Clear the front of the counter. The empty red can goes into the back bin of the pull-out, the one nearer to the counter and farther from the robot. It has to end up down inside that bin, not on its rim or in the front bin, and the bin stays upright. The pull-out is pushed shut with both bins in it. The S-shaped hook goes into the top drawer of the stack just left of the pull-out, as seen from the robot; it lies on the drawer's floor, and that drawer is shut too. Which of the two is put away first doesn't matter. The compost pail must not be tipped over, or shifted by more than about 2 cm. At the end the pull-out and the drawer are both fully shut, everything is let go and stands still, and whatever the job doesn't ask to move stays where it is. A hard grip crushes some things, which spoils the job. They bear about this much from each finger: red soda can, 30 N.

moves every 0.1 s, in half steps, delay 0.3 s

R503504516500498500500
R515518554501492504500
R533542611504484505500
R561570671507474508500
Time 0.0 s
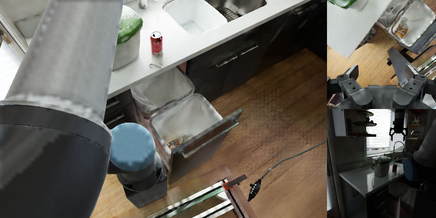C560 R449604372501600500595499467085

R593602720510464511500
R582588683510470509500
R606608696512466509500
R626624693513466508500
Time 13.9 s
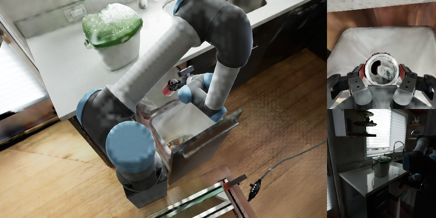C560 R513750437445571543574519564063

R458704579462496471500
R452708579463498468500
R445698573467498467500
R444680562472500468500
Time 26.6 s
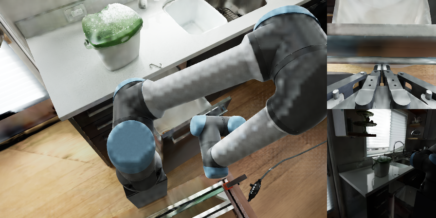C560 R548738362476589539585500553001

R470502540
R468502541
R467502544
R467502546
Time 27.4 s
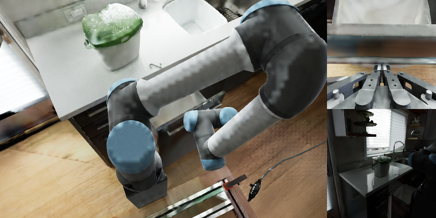C560 R543738371476589539585500553001

R471502538
R471502538
R470502540
R467502544
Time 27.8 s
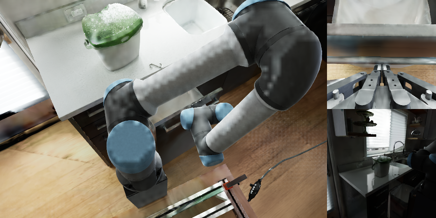C560 R540738376476589539585500553001

R467502546
R465502546
R465502546
R465502546
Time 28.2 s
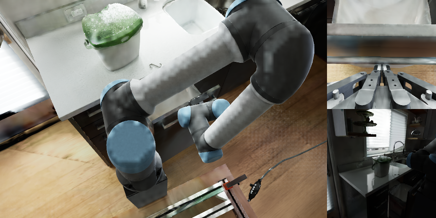C560 R537738380476589539585500553001

R471502538
R471502538
R471502538
R470502540
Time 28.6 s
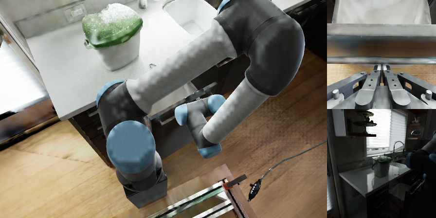C560 R534738385476589539585500553001

R467502544
R467502546
R465502546
R465502546
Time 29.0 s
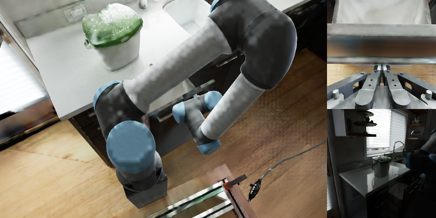C560 R531738390476589539585500553001

R467502546
R471502538
R471502538
R471502538
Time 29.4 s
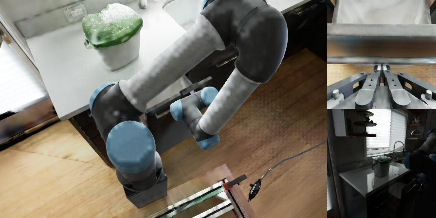C560 R528738395476589539585500553001

R470502540
R469502543
R467502544
R467502546
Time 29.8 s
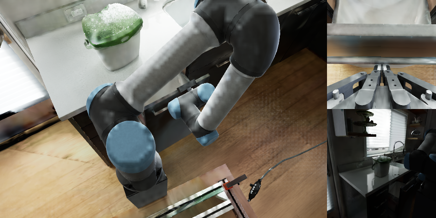C560 R525738399476589539585500553001

R467502546
R467502546
R471502538
R471502538
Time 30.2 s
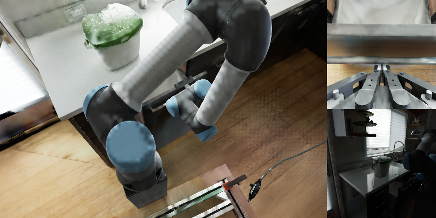C560 R523738404476589539585500553001

R471502538
R470502540
R468502541
R469502543
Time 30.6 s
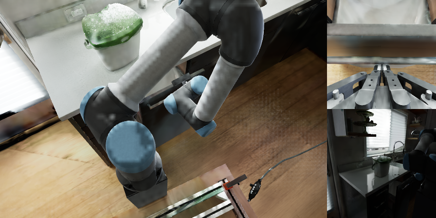C560 R519738409476589539585500553001

R469502543
R467502544
R467502544
R471502538
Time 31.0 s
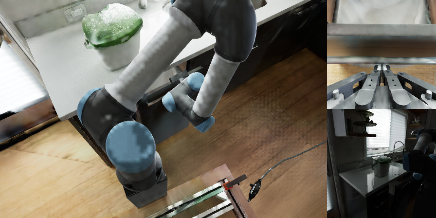C560 R516738414476589539585500553001

R471502538
R471502538
R470502540
R468502541
